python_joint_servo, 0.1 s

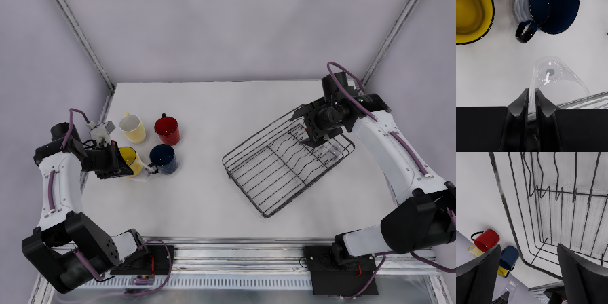R joints 12 85 80 -55 -2 75, 340 -187 216, 47 15 -87, -76 -44 -49, 67. L joints 29 71 58 -61 32 18, 229 340 161, 46 -35 -82, 1 -92 40, 6. Camera -113 13 858, 50 3 -86, 1 -100 -3
right.servo_j([0.205, 1.488, 1.391, -0.966, -0.043, 1.301])
right.gripper.move(0.067)
left.servo_j([0.502, 1.242, 1.021, -1.067, 0.552, 0.312])
left.gripper.move(0.006)

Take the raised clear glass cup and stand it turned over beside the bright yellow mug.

right.servo_j([0.197, 1.572, 1.461, -1.068, 0.114, 1.331])
right.gripper.move(0.066)
left.servo_j([0.574, 1.292, 1.021, -1.116, 0.450, 0.410])
left.gripper.move(0.000)
